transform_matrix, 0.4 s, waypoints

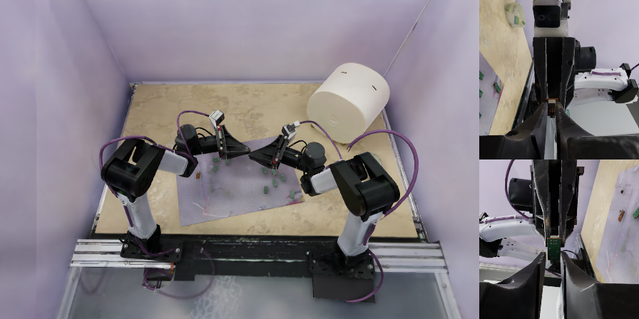R 294 -10 171, 32 94 5, 14 0 -99, 16. L 312 18 172, 24 -97 1, -13 -2 99, 7. Camera -139 -23 915, 48 7 -87, 8 -100 -3
right matrix: 0.935 0.140 0.325 0.294 -0.328 0.003 0.945 -0.010 0.132 -0.990 0.049 0.171; gripper: 0.016
left matrix: 0.961 -0.131 0.244 0.312 0.244 -0.019 -0.970 0.018 0.132 0.991 0.014 0.172; gripper: 0.007

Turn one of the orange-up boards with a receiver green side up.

right matrix: 0.936 0.137 0.324 0.294 -0.327 0.003 0.945 -0.011 0.129 -0.991 0.047 0.172; gripper: 0.000
left matrix: 0.961 -0.137 0.239 0.312 0.239 -0.018 -0.971 0.018 0.137 0.990 0.016 0.173; gripper: 0.000
